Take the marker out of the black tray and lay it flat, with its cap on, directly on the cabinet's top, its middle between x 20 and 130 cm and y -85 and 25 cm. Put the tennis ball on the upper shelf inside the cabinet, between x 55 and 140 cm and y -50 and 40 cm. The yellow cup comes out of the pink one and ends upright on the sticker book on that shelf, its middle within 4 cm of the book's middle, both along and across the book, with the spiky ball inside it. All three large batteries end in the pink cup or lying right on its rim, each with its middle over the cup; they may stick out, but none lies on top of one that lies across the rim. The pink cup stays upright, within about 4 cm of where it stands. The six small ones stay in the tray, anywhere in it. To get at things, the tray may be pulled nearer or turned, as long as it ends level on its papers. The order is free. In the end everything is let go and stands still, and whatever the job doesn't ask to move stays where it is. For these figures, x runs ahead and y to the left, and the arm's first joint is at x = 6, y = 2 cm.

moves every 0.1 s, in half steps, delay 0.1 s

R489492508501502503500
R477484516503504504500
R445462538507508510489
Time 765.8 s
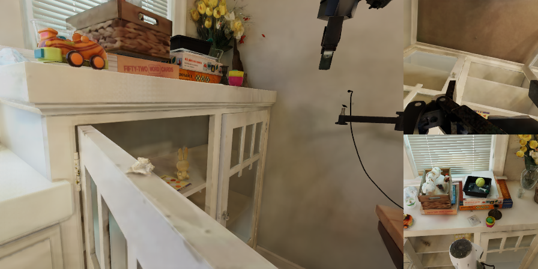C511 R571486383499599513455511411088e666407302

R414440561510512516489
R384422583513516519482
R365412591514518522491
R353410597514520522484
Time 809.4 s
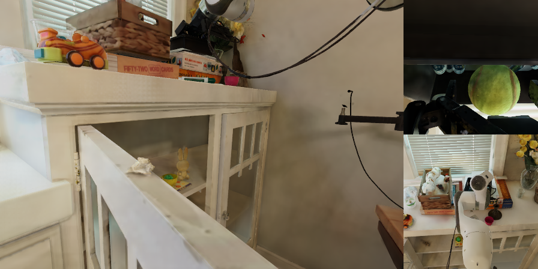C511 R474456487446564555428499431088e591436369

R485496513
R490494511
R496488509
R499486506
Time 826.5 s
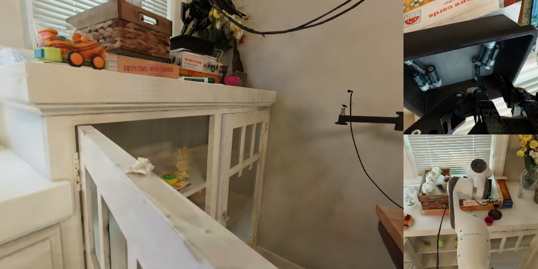C511 R478448469450579535421476443026e592430364

R504498497
R504496497
R503496499
hold
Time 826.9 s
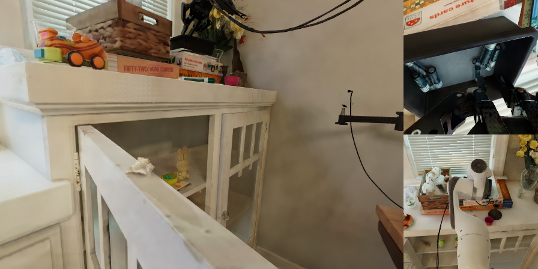C511 R478447469450579535421476443026e593430364

hold
hold
hold
hold
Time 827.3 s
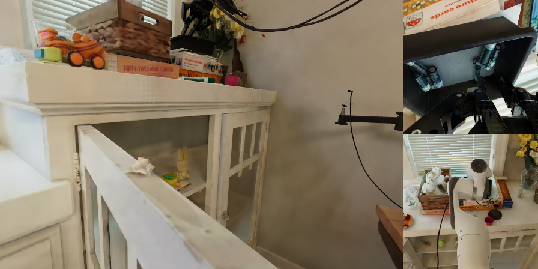C511 R479447469450579535421476443026e593429364

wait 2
R489528506500498500500
R479554508498494499500
R479552508
R479552512
R482546514503496504500
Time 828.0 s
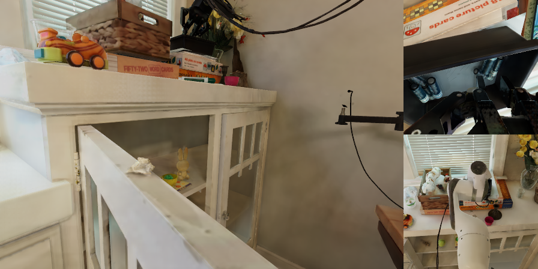C511 R477454469451581533421476443026e593430364

R485536513503496504500
R489530508
R493522506
R497516507
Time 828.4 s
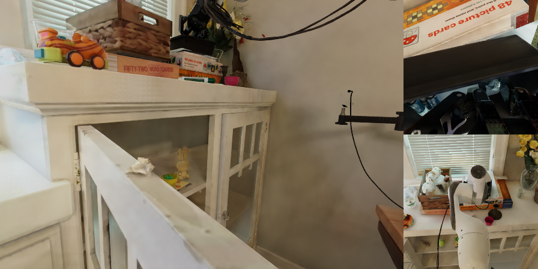C511 R476459470451580534421476443026e592431365

R503510508504494500500
R511506510506494496500
R517506510506496492500
R524504511507496490500
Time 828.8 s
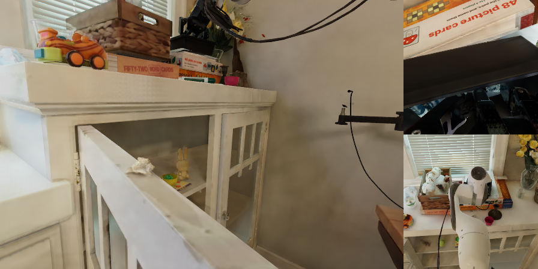C511 R477459471451580535422477442026e593430365

R525504512508498488500
R527506513508498488500
R523506508507498490500
R513508501509496485500
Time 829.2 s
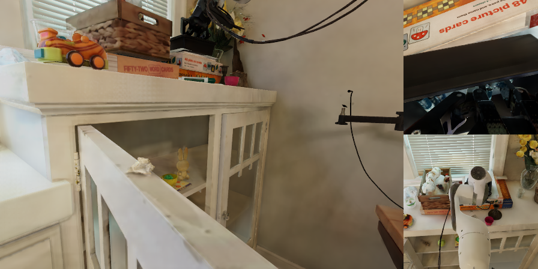C511 R479459472453580537421481442026e593430364

R504510497514496480500
R498512495514496480500
R498514495508498484500
R501518498503500488500
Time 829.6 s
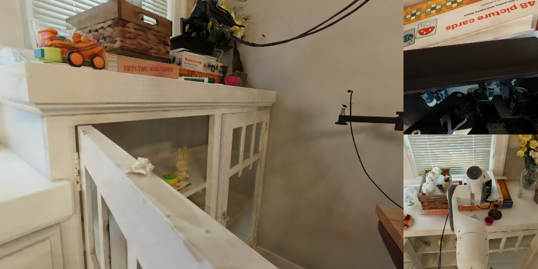C511 R479459471458581541421490439026e592429363

R503514504502502492500
R503510508
R502508505
R498508504
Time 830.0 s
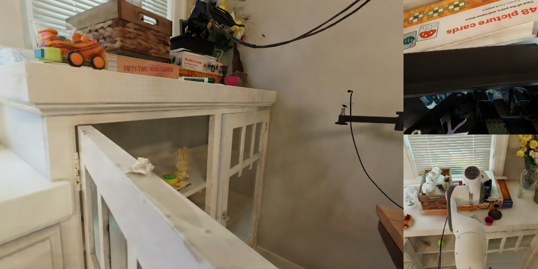C511 R479460471459581541421492439026e592429363

R498508504
R498508504
R496506503
R494502504
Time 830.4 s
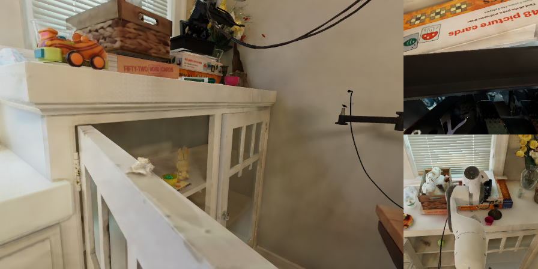C511 R480461471461582542421493439026e591430363

R494500504
R496500505
R496500505
R498500504
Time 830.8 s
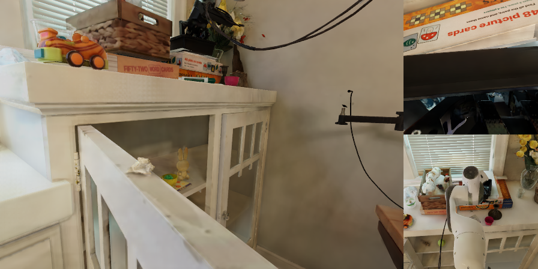C511 R479461471461582542421493440026e591430363

hold
hold
R500500500500500500474
R500500500500500500474
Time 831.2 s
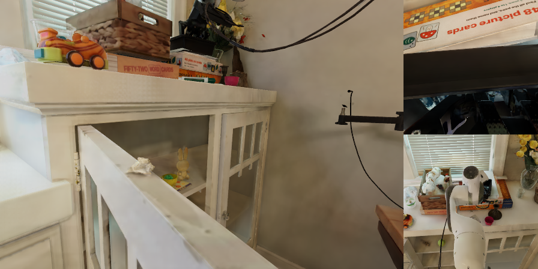C511 R479461472461582542421493440023e590431363

R500500500500500500477
R500498500500500500486
R501498498500500500486
R501498498500500500486
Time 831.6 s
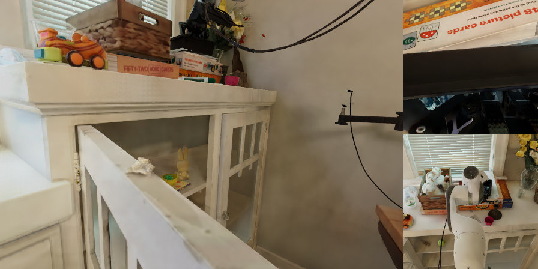C511 R479461472461582542420493440014e590431363

R500484500
R500468500
R498430504512500503490
R494398508522500506490
R505394503522500504490
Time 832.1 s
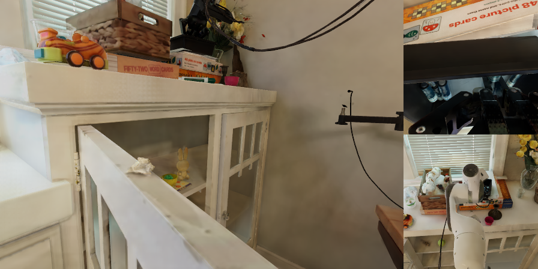C511 R479454473461580545420495440014e590431363

R520400496520500500490
R565430484502500492490
R606456472486500482490
R649476459469498472490
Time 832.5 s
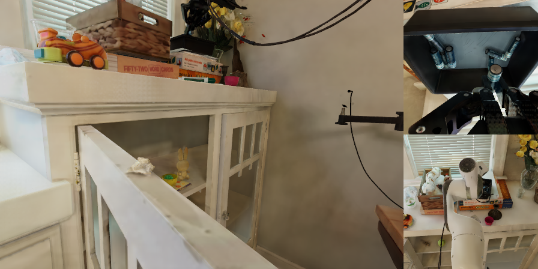C511 R484443472464579549419500441014e592428361

R674486449460496468490
R677496442454492470490
R669506440452492471490
R636542449454490472490
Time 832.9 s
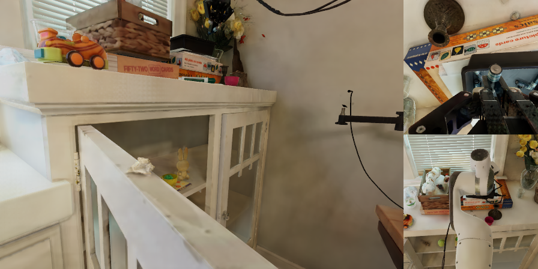C511 R511443466481593531418502443014e598424361

R605574459456490475490
R563618474460490477490
R533650487461492480490
R511654494467492485490
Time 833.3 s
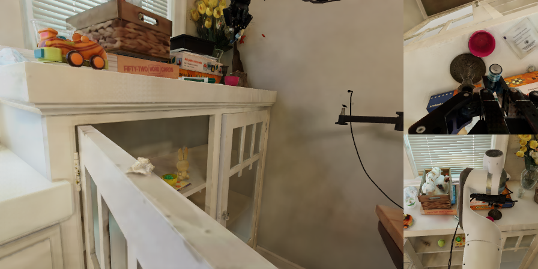C511 R527456461496599511418503442014e600425365

R500642500476492491490
R496600500486492498490
R495562496492492503490
R495524496497492507490
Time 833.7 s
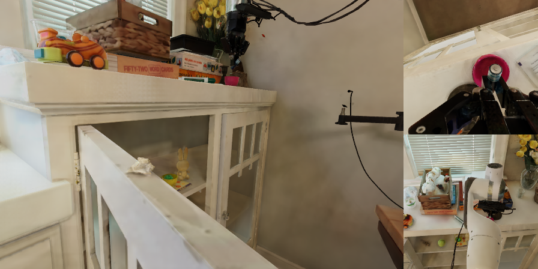C511 R527477462504600501419503442014e597431369

R496502494498492508490
R497494492498492508490
R497492492498492508490
R497492492498494508490
R497492492498494508490
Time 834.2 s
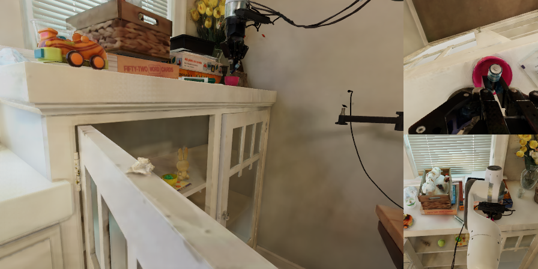C511 R527477462503600501419503441014e597430369

R500496491499494506490
R504502491
R504510491
R503516493
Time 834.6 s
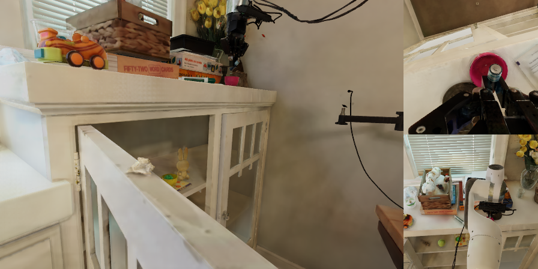C511 R527475461500600501421500439014e598428368

R502514496
R498510499
R497502501
R496498503
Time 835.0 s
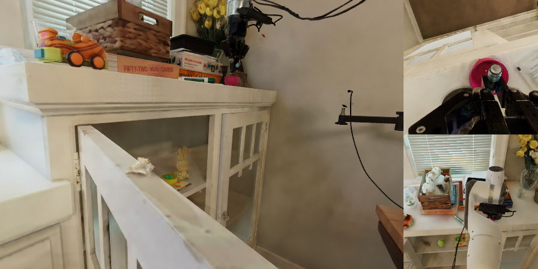C511 R527478461500600500421500439014e599427367

R496496503
R496496503
R496496503
R496496503
R496498503
R496498503
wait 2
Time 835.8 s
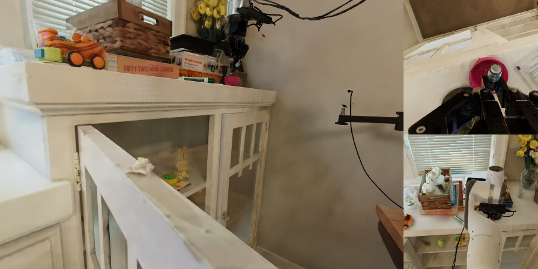C511 R527477461500600500421500439013e599427367

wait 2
R499504502
R499504502
R498524504
R496544505
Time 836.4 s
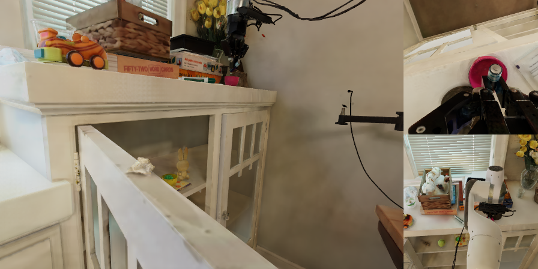C511 R527477461500600500421500439013e599428367

R495554506
R496558505
R499546502
R501530498
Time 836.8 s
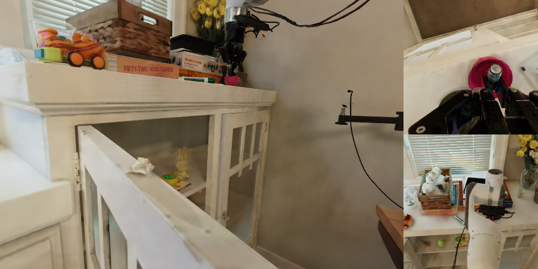C511 R526485462501600500421500439013e598429368

R504514497
R504506495
R504502495
R504502495
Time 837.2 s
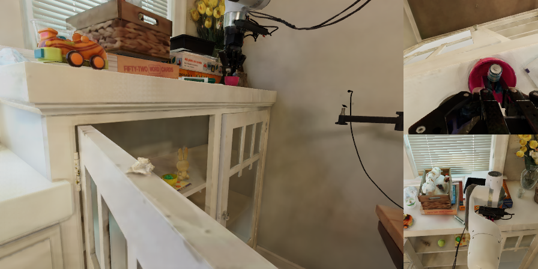C511 R525486463501600500421500439013e598429368

R504502495
R504502495
R506502492
R507502490
R507500490
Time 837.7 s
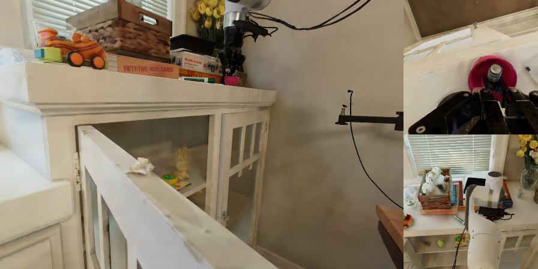C511 R525487463500600501421500439013e598429368

R506500492
R504500495
hold
hold
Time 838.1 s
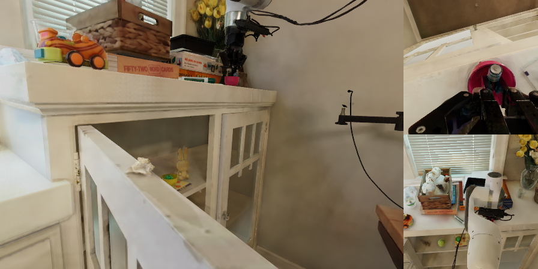C511 R526486461500600500421500439013e599427366

R498502504
R498502504
R498500504
R498500504
R498500504
R498500504
R498500504
R498500504502500501514
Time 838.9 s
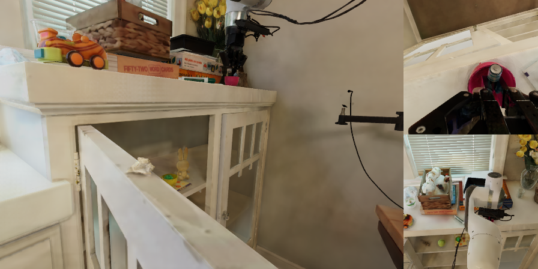C511 R526486461500600500421500439013e599427366

R498500504502500501512
R498500504500500500512
hold
hold
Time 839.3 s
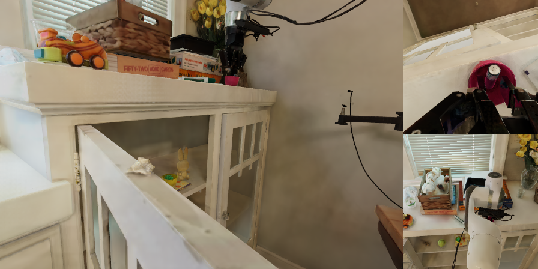C511 R526486462500600501421500439026e599427366

hold
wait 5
R500490500
R501478498
R501450498502500501500
